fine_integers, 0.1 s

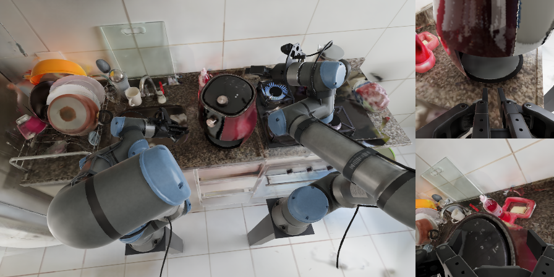R 485 -192 375, 66 54 -51, 22 -80 -56, 87. L 397 108 147, 25 -76 -60, -95 -32 0, 15. Camera -148 41 968, 51 -3 -86, -10 -99 -2
48473,-19212,37504,-22905,250,-9934,8742,39666,10818,14699,19697,-14086,9792,1484

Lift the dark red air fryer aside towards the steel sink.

48945,-18421,37140,-22641,304,-9944,8742,39679,9936,13722,19223,-14366,9812,1245
